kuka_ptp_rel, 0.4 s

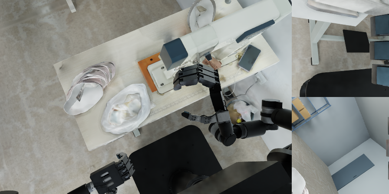R joints 113 -73 -144 -101 72 -61 -32, 294 -39 447, 26 92 -31, -96 20 -21, 80, tips -112 -54 138, -135 -143 137, -110 -163 136, -85 -182 129. L joints -120 -22 30 91 146 -64 31, 183 299 11, 26 -2 -97, 62 -77 18, 52, tips -110 61 134, -115 121 135, -90 140 135, -65 156 127. Camera 164 165 1211, 26 -12 -96, -43 -90 0

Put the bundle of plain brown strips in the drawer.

END
